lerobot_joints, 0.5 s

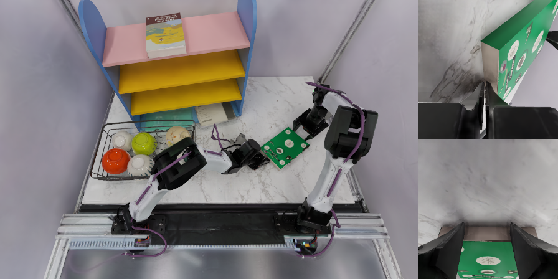R joints -15 126 94 -55 3 39, 393 -385 18, 4 -4 -100, -80 -60 -1, 59. L joints -60 132 77 17 -5 -92, 268 -211 11, 45 -64 -62, 34 -52 79, 2. Camera -109 14 859, 50 3 -87, 0 -100 -3
{"right_j1.pos": -14.8, "right_j2.pos": 126.1, "right_j3.pos": 94.2, "right_j4.pos": -55.4, "right_j5.pos": 2.5, "right_j6.pos": 39.5, "right_grip.pos": 72, "left_j1.pos": -60.5, "left_j2.pos": 131.9, "left_j3.pos": 76.8, "left_j4.pos": 17.1, "left_j5.pos": -4.6, "left_j6.pos": -91.8, "left_grip.pos": 2}

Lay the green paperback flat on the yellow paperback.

{"right_j1.pos": -14.1, "right_j2.pos": 126.2, "right_j3.pos": 93.2, "right_j4.pos": -56.9, "right_j5.pos": 2.4, "right_j6.pos": 40.9, "right_grip.pos": 72, "left_j1.pos": -60.5, "left_j2.pos": 131.0, "left_j3.pos": 76.5, "left_j4.pos": 25.2, "left_j5.pos": -5.6, "left_j6.pos": -91.3, "left_grip.pos": 25}
